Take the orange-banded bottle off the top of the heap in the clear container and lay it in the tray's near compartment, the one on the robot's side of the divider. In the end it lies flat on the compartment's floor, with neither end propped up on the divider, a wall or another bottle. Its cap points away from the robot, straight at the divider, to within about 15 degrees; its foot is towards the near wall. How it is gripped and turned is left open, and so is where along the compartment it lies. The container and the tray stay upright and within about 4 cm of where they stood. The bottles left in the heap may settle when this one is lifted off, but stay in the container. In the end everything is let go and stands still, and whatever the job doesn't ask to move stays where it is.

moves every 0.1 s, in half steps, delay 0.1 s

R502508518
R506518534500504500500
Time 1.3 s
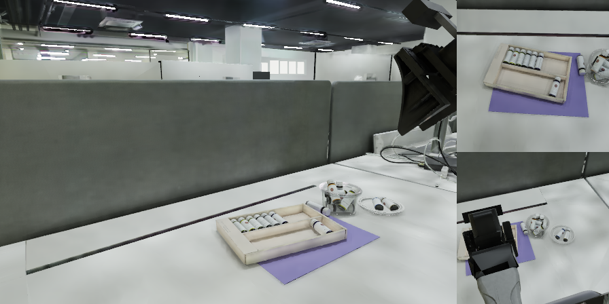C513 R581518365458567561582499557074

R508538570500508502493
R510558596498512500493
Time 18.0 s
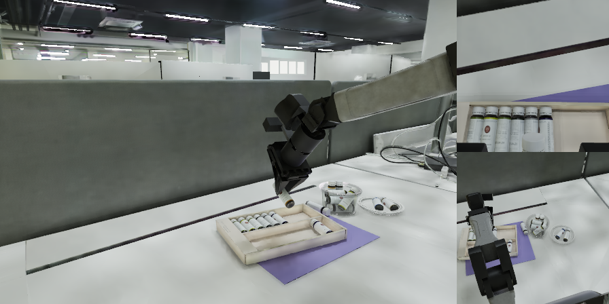C513 R536568420473575561593502538020

R532580470480504484490
R535574474480504486490
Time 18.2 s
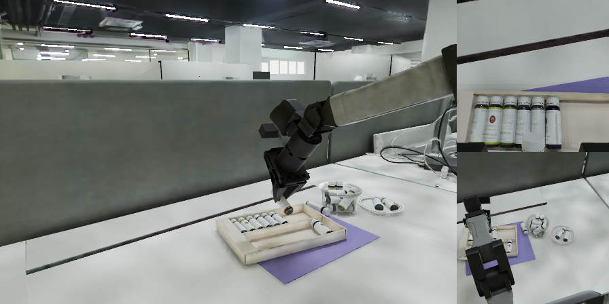C513 R537572418475577559593501538020

R525550482486504491490
R518526488490504494490
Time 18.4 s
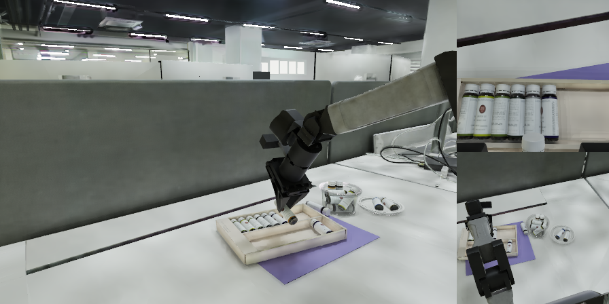C513 R539577417478580556593500537020

R510510491493502497490
R509506494
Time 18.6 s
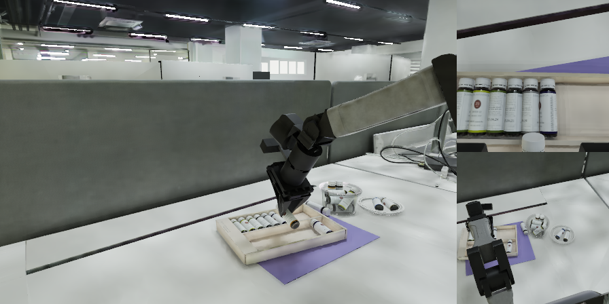C513 R540579416479581555593499537020

R509506494
R509506494
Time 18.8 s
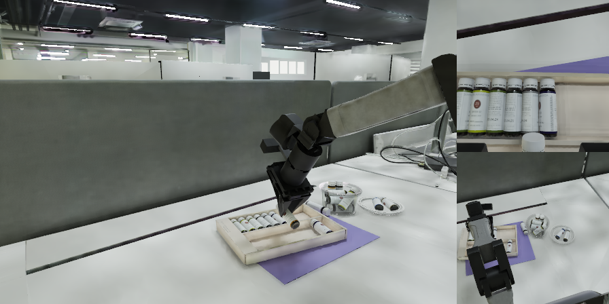C513 R540579416479581555593499537020

R507504494
R505504497
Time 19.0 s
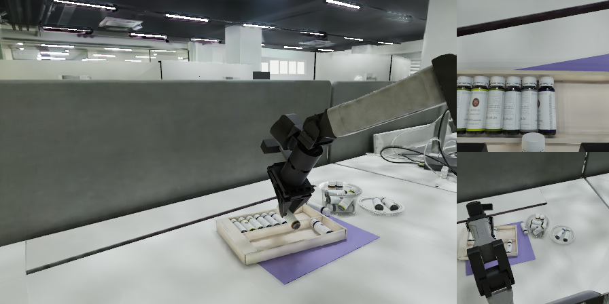C513 R541579416480582554593499536020

hold
hold
